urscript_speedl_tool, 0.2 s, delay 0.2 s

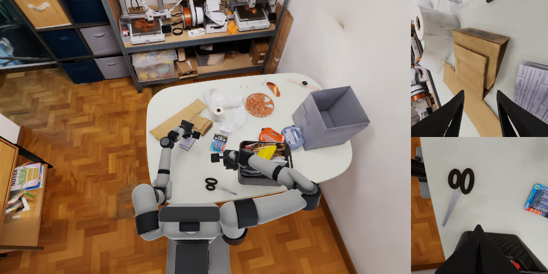R 119 1116 411, -26 97 -1, -3 0 100, 0. L -75 1213 698, 45 71 54, -27 69 -67, 43. Camera 1290, 1 89 46, 100 -1 0

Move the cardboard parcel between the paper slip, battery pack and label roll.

speedl(in_tool([0.000, 0.000, 0.000, 0.00, 0.00, 0.00]), a=5) # right
rq_move(255) # right
speedl(in_tool([0.003, -0.014, -0.013, 0.02, -0.01, 0.00]), a=5) # left
rq_move(131) # left
